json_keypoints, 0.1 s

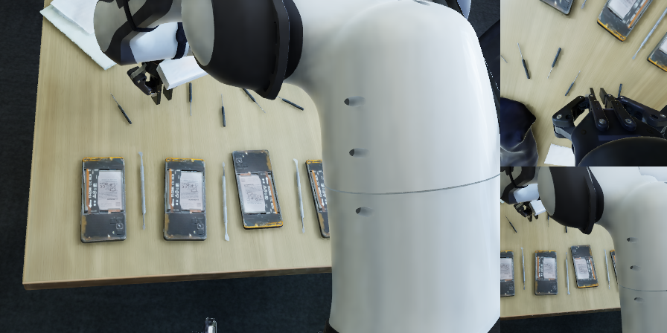R 653 158 35, 1 0 -100, -50 87 0, 20. Camera -32 211 850, 53 -21 -82, -9 -98 19
{"arm": {"points": [651.4, 157.4, 154.6, 662.8, 140.2, 34.7, 642.9, 174.9, 34.5]}}

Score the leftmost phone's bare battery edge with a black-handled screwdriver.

{"arm": {"points": [636.8, 194.2, 179.5, 647.1, 176.6, 59.6, 627.0, 211.6, 59.5]}}
